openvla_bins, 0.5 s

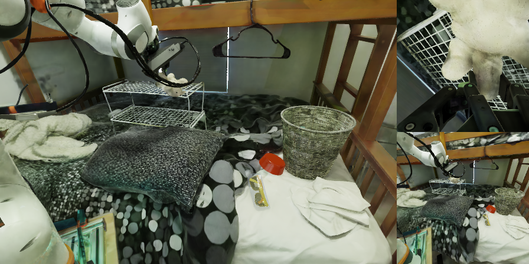R -167 -256 892, 13 39 91, -74 65 -17, 31. Camera 669, -6 -87 -48

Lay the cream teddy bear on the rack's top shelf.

96 114 162 135 127 121 0
